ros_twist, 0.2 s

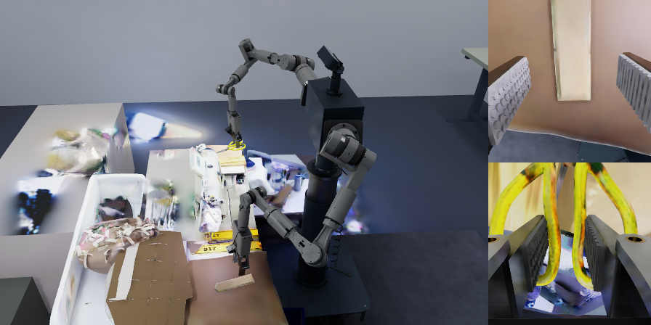R 316 -459 103, -7 -2 -100, 32 -95 -1, 25. L 391 427 100, 8 3 -100, 22 -98 -1, 60. Camera 495 1561 1365, -9 -82 -56, -99 11 0

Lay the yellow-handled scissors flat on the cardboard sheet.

right_twist: {linear: {x: 0.052, y: -0.219, z: -0.111}, angular: {x: 0.09, y: -0.40, z: -1.14}}
right_gripper: {position: 0.017}
left_twist: {linear: {x: 0.000, y: 0.000, z: 0.000}, angular: {x: 0.00, y: 0.00, z: 0.00}}
left_gripper: {position: 0.061}
